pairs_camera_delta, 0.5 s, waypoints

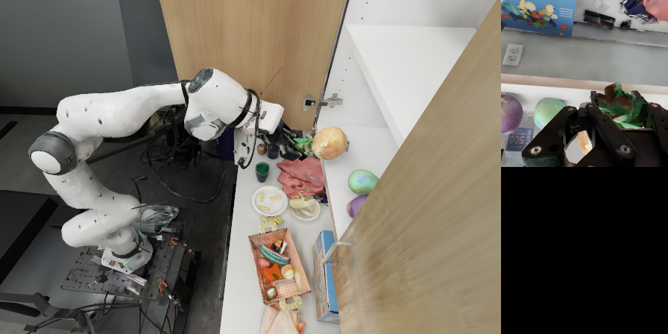R 144 -47 696, 73 41 55, -9 -74 67, 44. Camera 1057, 0 -65 -76

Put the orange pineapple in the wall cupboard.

position x=+103 y=-14 z=+4 rotation rx=+1.4 ry=+1.4 rz=+0.0 grip=-38
